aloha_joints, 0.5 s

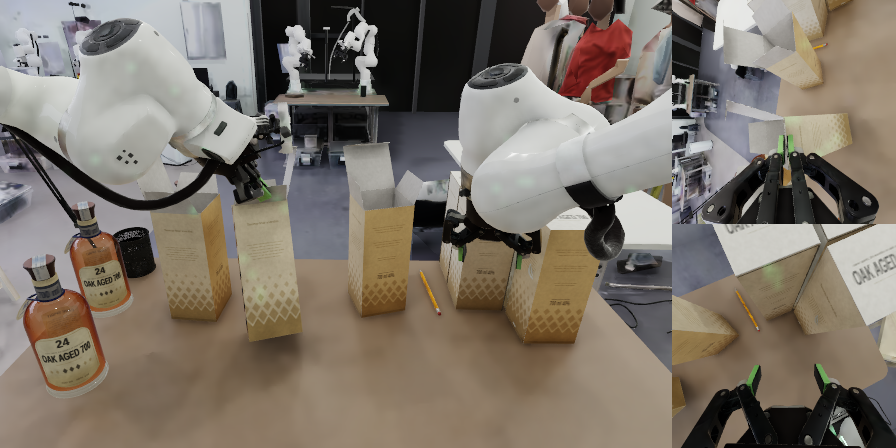R joints 36 -14 -11 -134 -28 129 64, 496 -250 200, 31 -20 -93, -37 -93 8, 81. L joints -47 -22 22 -138 20 159 40, 531 148 306, 59 -30 -75, -80 -28 -53, 3. Camera -159 -14 580, 90 4 -43, 5 -100 0
[-0.827, -0.376, 0.378, -2.401, 0.349, 2.774, 0.693, 0.04, 0.632, -0.245, -0.195, -2.335, -0.483, 2.259, 1.110, 1.00]

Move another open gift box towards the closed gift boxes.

[-0.565, -0.372, -0.043, -2.337, 0.607, 2.499, -0.098, 0.01, 0.730, -0.481, -0.237, -2.194, -0.199, 1.950, 0.556, 0.89]
